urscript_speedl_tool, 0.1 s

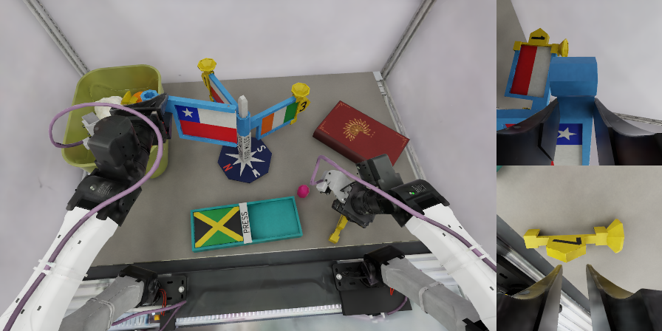R 281 711 210, -23 95 23, 50 -9 86, 30. L -196 467 389, -6 21 98, 1 -98 21, 38. Camera 816, -1 89 45, 100 1 0

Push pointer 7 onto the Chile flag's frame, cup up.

speedl(in_tool([0.000, 0.000, 0.000, 0.00, 0.00, 0.00]), a=5) # right
rq_move(168) # right
speedl(in_tool([0.000, 0.000, 0.000, 0.00, 0.00, 0.00]), a=5) # left
rq_move(255) # left
